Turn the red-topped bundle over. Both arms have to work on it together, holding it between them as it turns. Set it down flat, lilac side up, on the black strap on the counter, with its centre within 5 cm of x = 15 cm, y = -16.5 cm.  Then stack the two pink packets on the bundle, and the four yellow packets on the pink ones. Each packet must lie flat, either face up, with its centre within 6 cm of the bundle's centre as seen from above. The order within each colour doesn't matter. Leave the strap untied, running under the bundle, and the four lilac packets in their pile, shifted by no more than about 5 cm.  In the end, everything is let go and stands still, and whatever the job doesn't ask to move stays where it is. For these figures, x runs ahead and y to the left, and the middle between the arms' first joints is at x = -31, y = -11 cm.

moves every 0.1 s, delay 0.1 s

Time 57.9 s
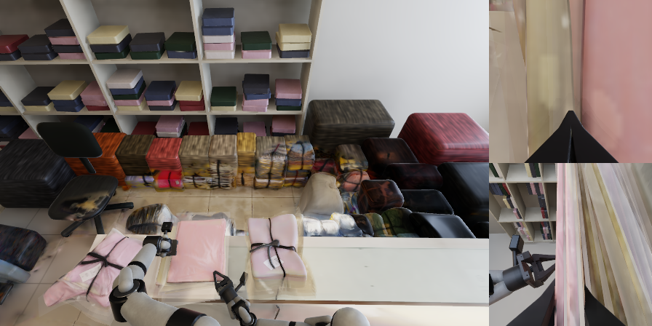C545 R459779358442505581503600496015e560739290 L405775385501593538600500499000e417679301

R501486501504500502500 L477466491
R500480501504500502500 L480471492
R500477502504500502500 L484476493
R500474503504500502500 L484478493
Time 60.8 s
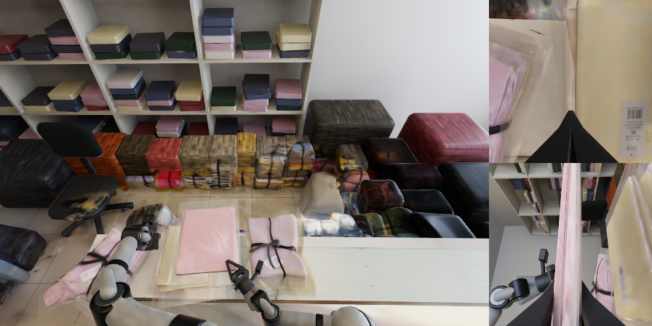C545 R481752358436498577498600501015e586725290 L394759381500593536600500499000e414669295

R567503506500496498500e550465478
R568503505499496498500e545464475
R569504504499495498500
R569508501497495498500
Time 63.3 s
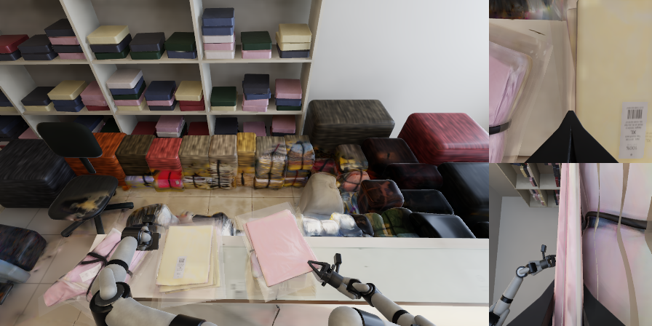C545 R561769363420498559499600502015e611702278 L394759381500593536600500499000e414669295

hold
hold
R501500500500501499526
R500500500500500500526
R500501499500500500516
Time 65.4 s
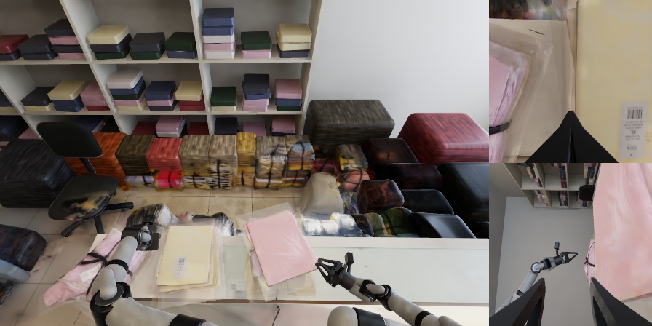C545 R559750354420498560499600502039e616683272 L394759381500593536600500499000e414669295

R424488490498501498540
R430492494497503496540
R431497492495505495537
R427498489494505495518
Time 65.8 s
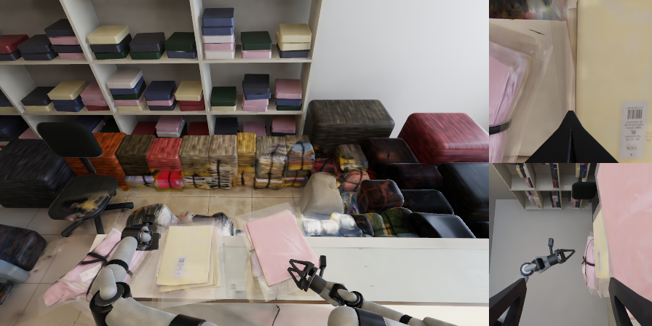C545 R530748351424506564505600497082e614688273 L394759381500593536600500499000e414669295

R424498487494505495507
R424499486494505495500
R424499486494505496500
R424497488494505496500
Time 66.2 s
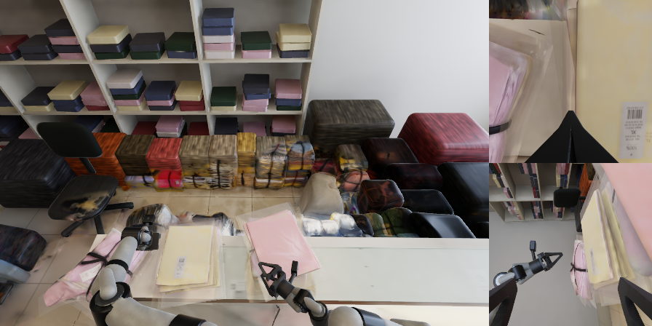C545 R501749347431519570514598487088e605707280 L394759381500593536600500499000e414669295

R427498490494504496500e443547540
R432500491494504495500e436533544
R439498497496504494500
R442496500497504496500
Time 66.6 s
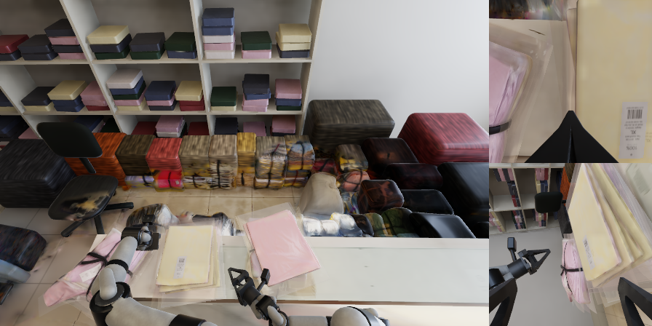C545 R474751344439532573520595475088e584724293 L394759381500593536600500499000e414669295

R450523501498502498500
R457547504e454514508
R478562504e474518492
R491559498
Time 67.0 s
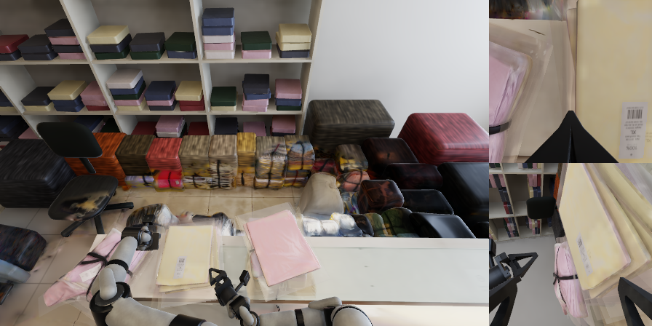C545 R460767347442535574522594474088e566730299 L394759381500593536600500499000e414669295

R497549496
R499544499
R498528500
R497518499
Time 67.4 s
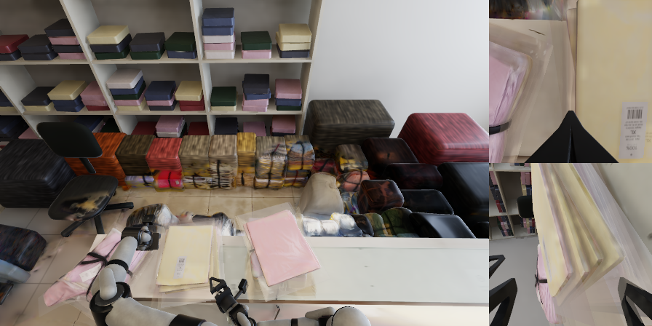C545 R459785345442535573523594473088e562735295 L394759381500593536600500499000e414669295

R498507500
R498502500e499504495
Re500503496
hold
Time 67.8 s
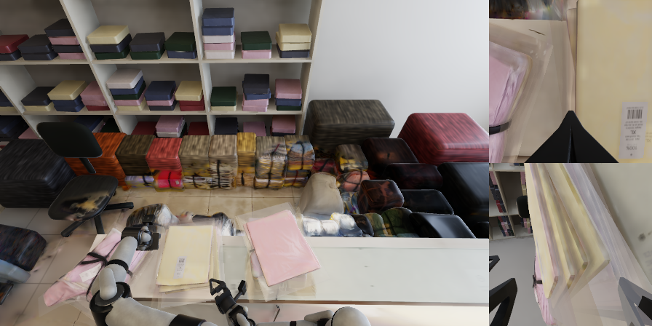C545 R458785346441533574521594474088e561736293 L394759381500593536600500499000e414669295

R500503499
R500503499
hold
hold
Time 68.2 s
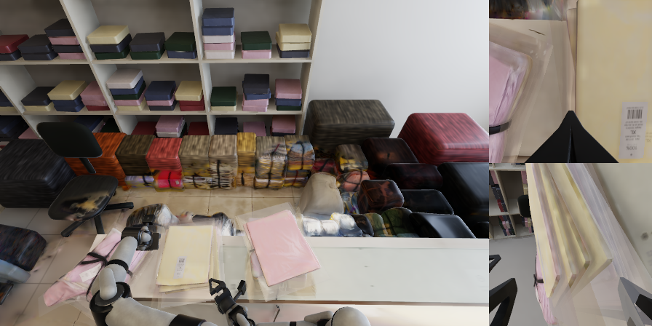C545 R458785345441533573521594474088e561737293 L394759381500593536600500499000e415669295

hold
L499509500
L498517500
R501500501 L495532500
R500500502 L496544502
R500501509 L500549501
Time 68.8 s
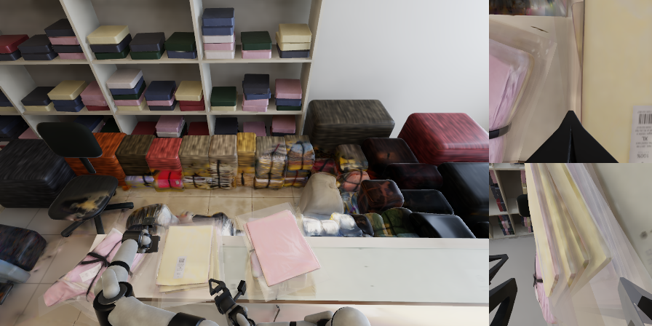C545 R458785345441534573521594474088e561736293 L391768381499593537600501500000e415674298

R498501514 L502548501
R497501520 L503542502
R494498523 L504538502
R494497525 L507533501
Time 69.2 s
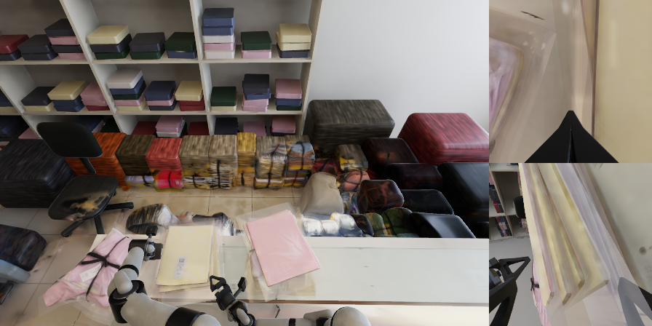C545 R458788352441535573522594472088e560736294 L391784381499593536600501500000e418684302

R494497523e491501502 L508529501
R494497517e493502500 L512521501
R496498511 L517514502
R496500501 L519508502
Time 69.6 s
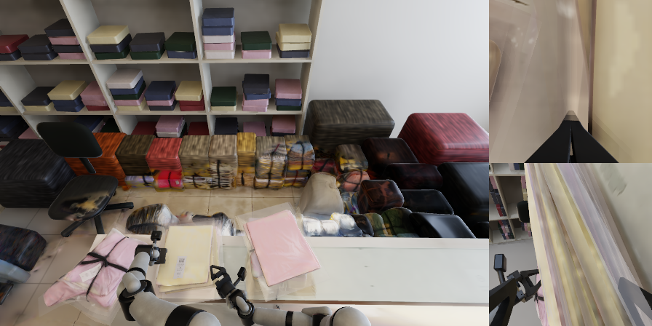C545 R458787360441534573522594473088e558736296 L393792381499593536600501500000e420690304

R497498500 L524504504
R497498499 L525503503
R497498499 L524503501
R497498499 L525503501e496503495
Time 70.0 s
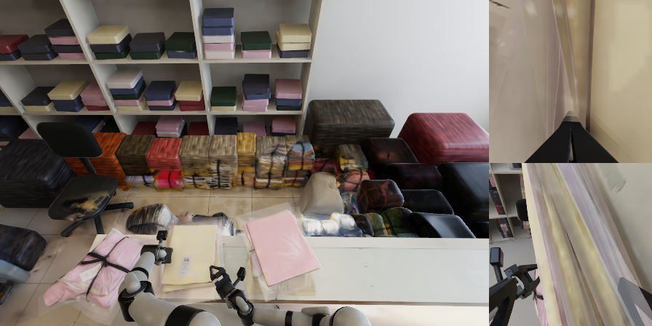C545 R457787360441534573522594473088e557736296 L400792381498593537600502500000e420690303

R498499500 L526504501e497504496
R500499499502500501460 L521506498
R502498497502500502460 L514505497
R503496497504500503460 L510504497
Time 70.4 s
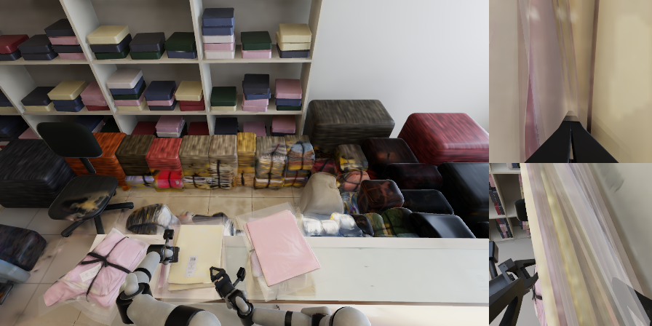C545 R458789359442535573522594473056e557736296 L406792382498593538600502500000e419690303

R502491497506500505467 L509504498
R500490496507500506478 L508504498
R501491495507500506485 L508504497
R502493495506500506489 L505498497
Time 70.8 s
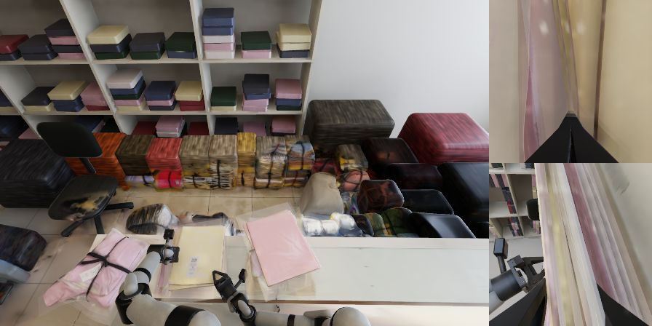C545 R458786358439524576516597482031e559737293 L406791382498593538600502500000e418689302

R502494496505500505491 L503492496
R502490498505500505492 L495480496
R500485499506500505493 L487470497
R500480499506499506494 L480462500
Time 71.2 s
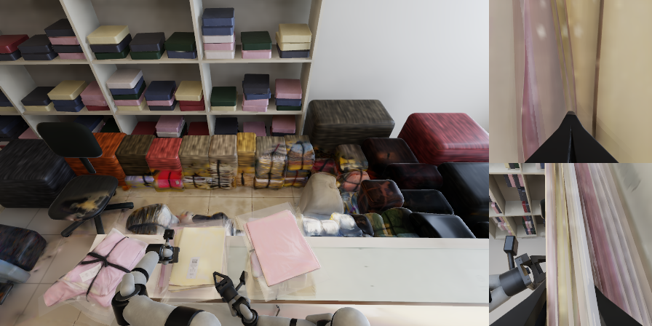C545 R459783357438516577510599488028e561738291 L407786380501593536600499498000e417685300

R500478499507500506504 L476460500
R500474500508500506500e506503494 L478461497
R498471500508500506500 L480460496
R498468502507500506500 L479457496
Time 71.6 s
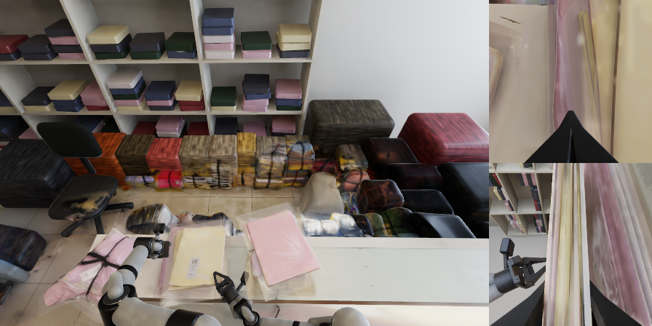C545 R460779355438510578506600493028e563739290 L399771380501593536600500499000e414676296

R498466503508500506500 L478456496
R497466503507499506500 L482464497
R498468504506500505500 L486474497
R498474503505500503500 L493487498
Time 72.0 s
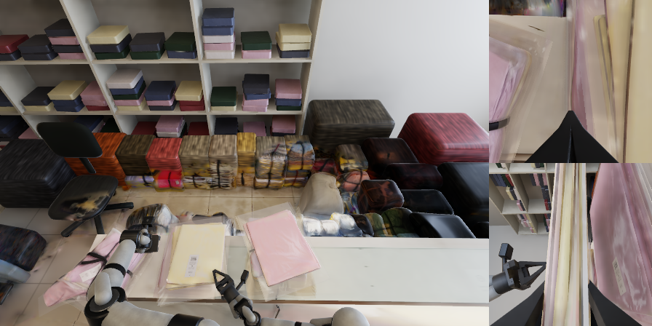C545 R460771356437503578501600497028e565739289 L393757379501593537600499499000e412668292

R499479503504500502500 L496495499
R499484502504500502500 L498499500
R499486503504500502500 L498499500
R498486503504500502500 L498499500
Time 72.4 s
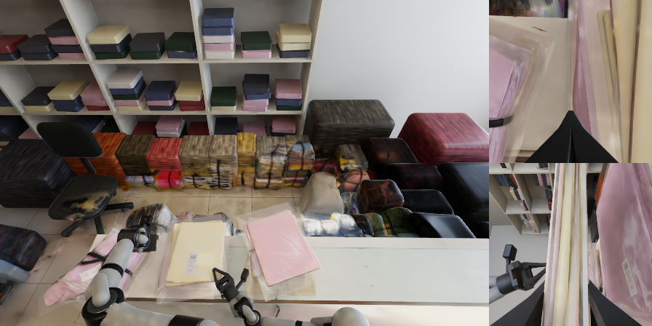C545 R460769356437503578501600497028e565738290 L393756378501593537600499499000e412667291

R498487503504500502500 L498499500
R498487503504500502500
R498487502504500502500
R498488502503500502500
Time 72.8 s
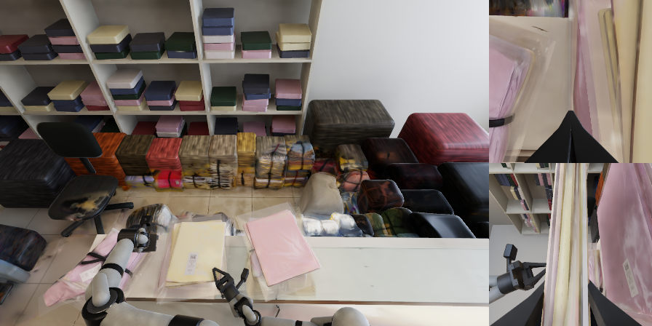C545 R460768356437502578501600499028e565738290 L393756378501593537600500499000e412667291

R498491502
R499495501
R499497500
R499498500
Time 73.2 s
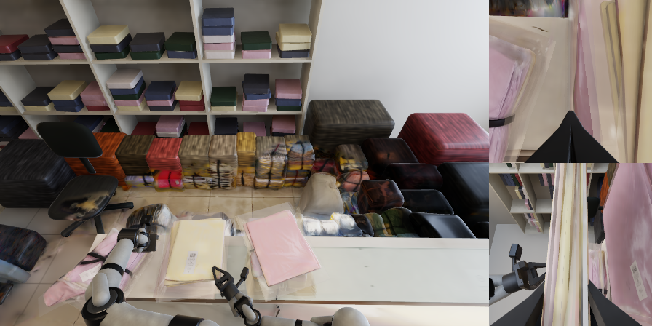C545 R460766357437500578500600500028e565738290 L393756378501593537600500499000e412667291

hold
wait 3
R501493500
R503486500
R512475502500498500500
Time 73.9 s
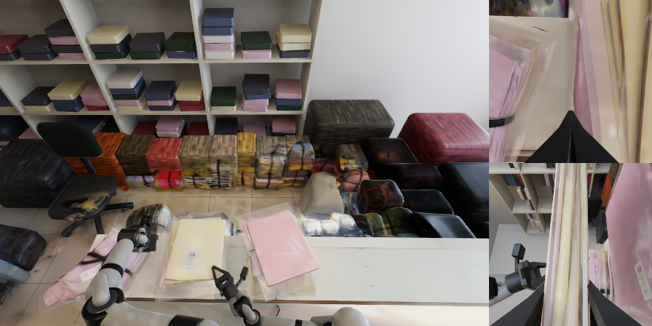C545 R459762356437498578498600501028e568736291 L393756378501593537600500499000e412667291

R521471505499497498500
R541473509499496498500
R556477512499494498500
R565490514499494497500
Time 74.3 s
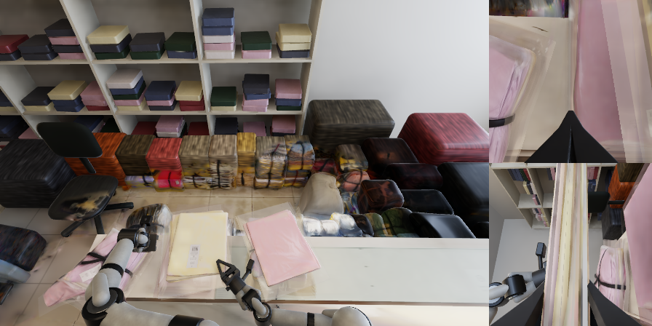C545 R471748357431497573496600501028e581728292 L393756378501593537600500499000e412667291

R567502516500494496500
R567507514499493497500e548466481
R568504513499493498500e542466479
R569504513499494499500
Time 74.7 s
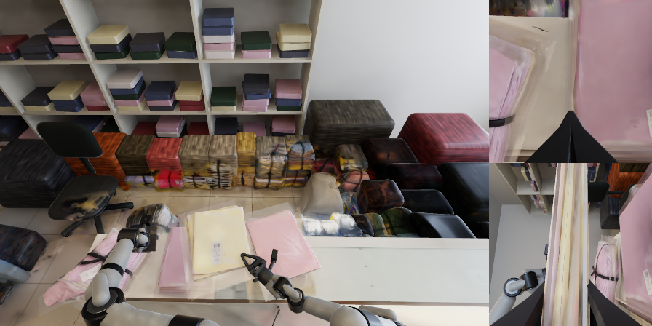C545 R496746363424497565498600503028e600713287 L393756378501593537600500499000e412667291

R569507510498494498500
R572506514499494498500
R574503518499495498500
R573502517499495498500
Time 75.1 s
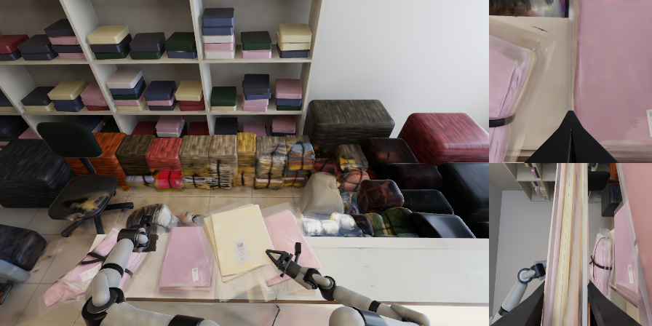C545 R521747366417498556499600502028e609700283 L393756378501593537600500499000e412667291

R571501515499494499500e508484495
R569500516499495499500e505492499
R567502515499495499500
R564508510498494499500
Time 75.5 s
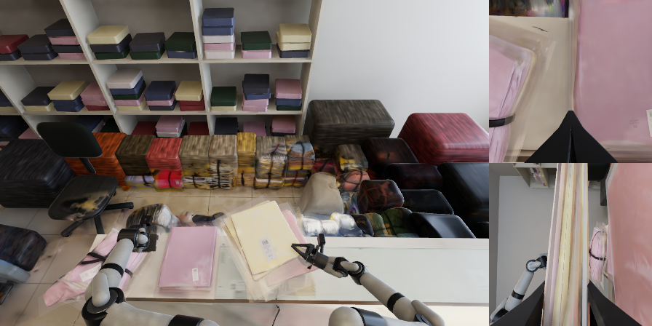C545 R547748369411499545500600502028e611696284 L393756378501593537600500499000e412667291

R563506514499495500500
R553515515500497502500
R543527513500498503500
R520532506498499503500
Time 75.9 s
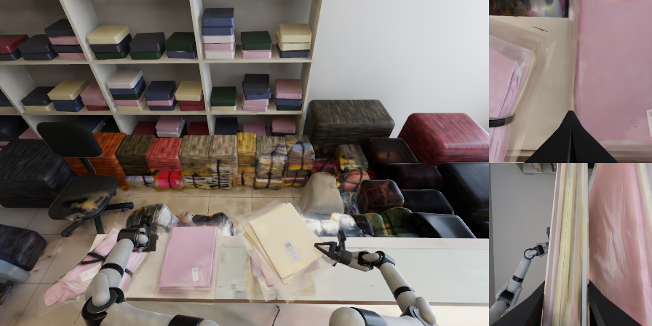C545 R570756373407501538502600502028e607702290 L393756378501593537600500499000e412667291

R503528503498501503500
R500518503
R505514503
R508509502
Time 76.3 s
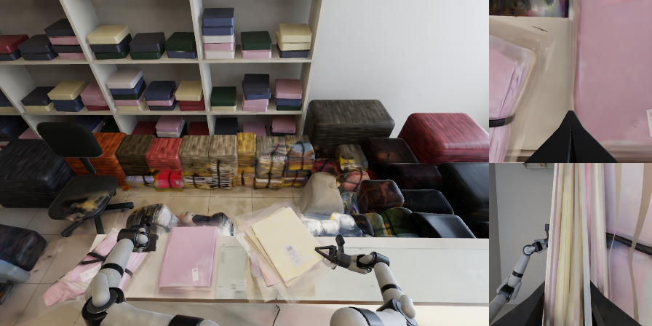C545 R569763373407497536498600502028e601708295 L393756378501593537600500499000e412667291

R507506501
R507504500
R507504500
R507504500498502498500
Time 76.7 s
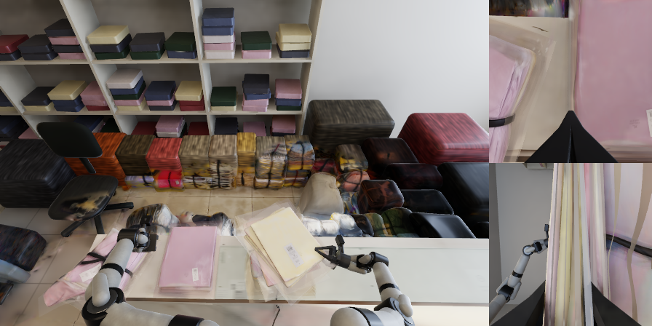C545 R569764374407497536498600502028e600709296 L393756378501593537600500499000e412667291

R508505499498502498500
R507503500
R505502500
R504502500
R503501500
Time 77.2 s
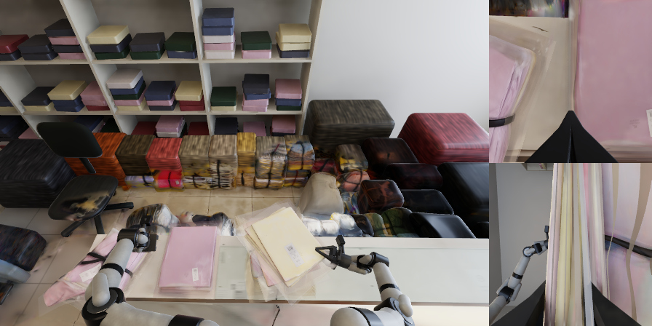C545 R569764374407498537498600501028e600709296 L393756378501593537600500499000e412667291

R503501499
R503501499
R502501499
hold
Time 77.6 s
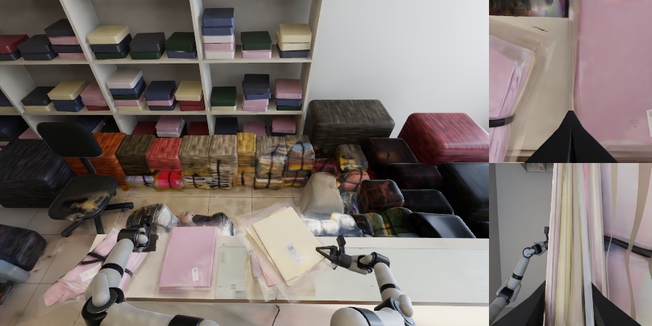C545 R570764374407498538498600501028e600709296 L393756378501593537600500499000e412667291

hold
hold
R500501500500500500538
R500501500500500500538
R499500499500500501526
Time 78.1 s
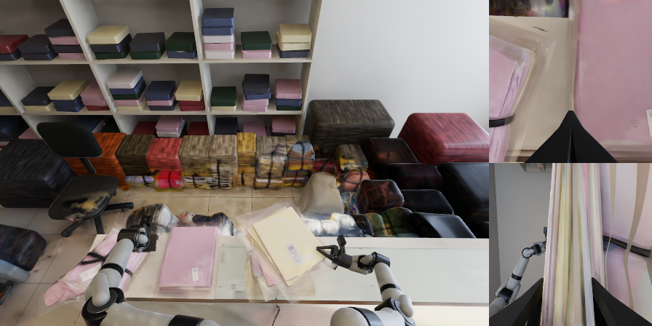C545 R570764374407499538499600501058e600709296 L393756378501593537600500499000e412667291

R498500499500500501507
hold
hold
hold
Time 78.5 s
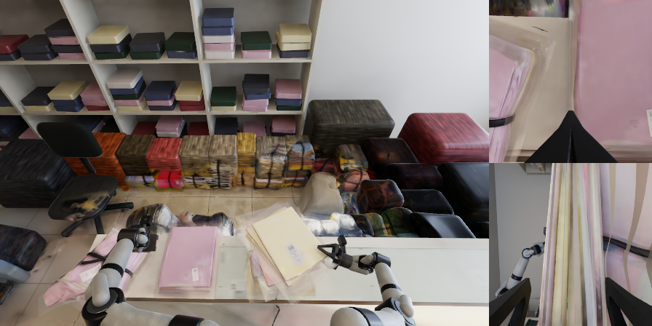C545 R571764374408498538499600501064e601708296 L393756378501593537600500499000e412667291

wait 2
R505500499500501500500
R510501498500502500500
R523501492500506500500
R532501487500509500500
R536500478499512498500
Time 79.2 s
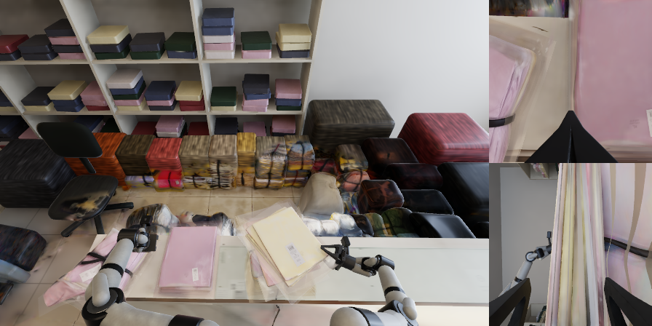C545 R578763372411496545497600502064e604707291 L393756378501593537600500499000e412667291

R532498473499514498500
R522498475498511499500
R517500481498507498500
R507499491499503499500
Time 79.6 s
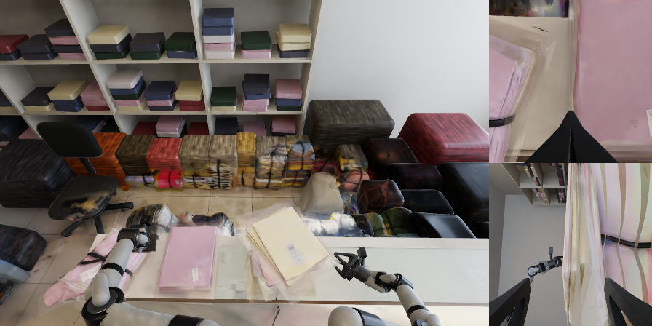C545 R587761364419498559498600502064e612701279 L393756378501593537600500499000e412667291

R501500497
R500502499
hold
hold
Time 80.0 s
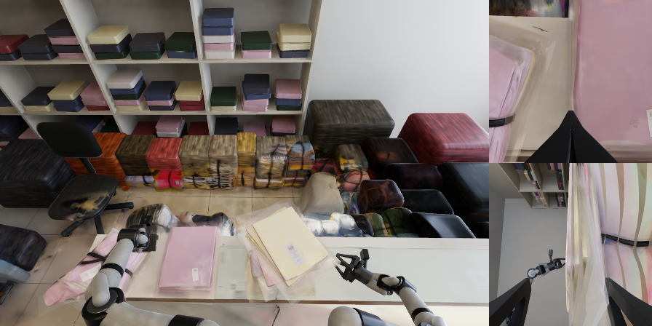C545 R587761363419498559499600501064e613699278 L393756378501593537600500499000e412667291

hold
hold
hold
hold
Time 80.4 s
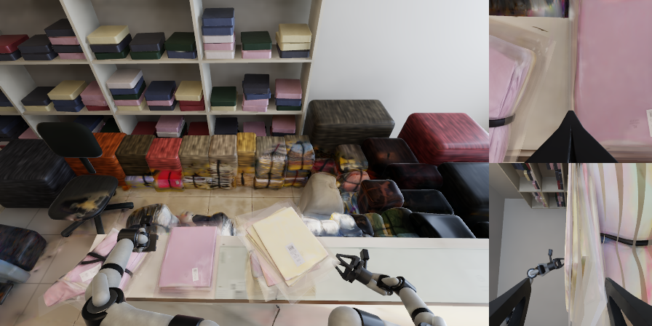C545 R587761363419498559499600501064e613699278 L393756378501593537600500499000e412667291

hold
hold
hold
hold
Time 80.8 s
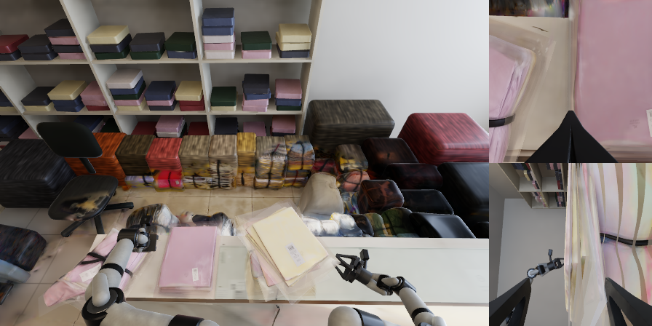C545 R587761363419498559499600501064e613699278 L393756378501593537600500499000e412667291

hold
hold
hold
hold
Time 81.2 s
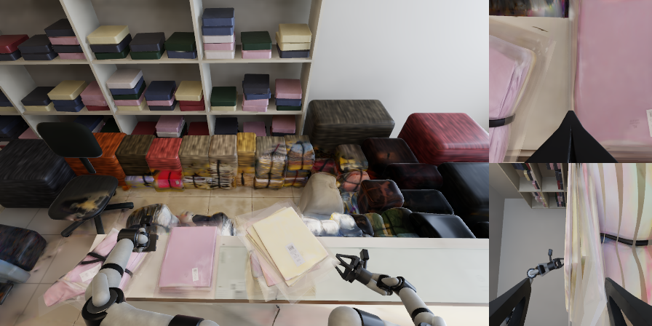C545 R587761363419498559499600501064e613699278 L393756378501593537600500499000e412667291

done
